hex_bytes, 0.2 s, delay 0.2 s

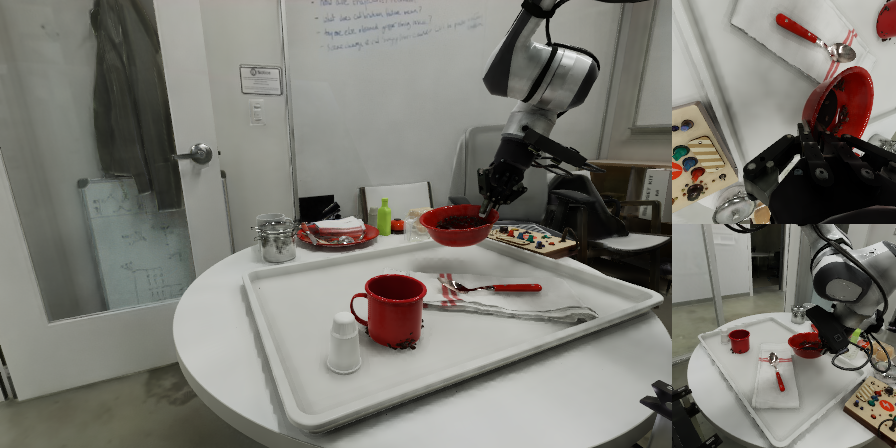R 332 166 711, -39 92 -6, -89 -39 -24, 7. Camera 300, -1 25 97, 100 3 0

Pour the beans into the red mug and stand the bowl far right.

78970888E7C8802820FFF
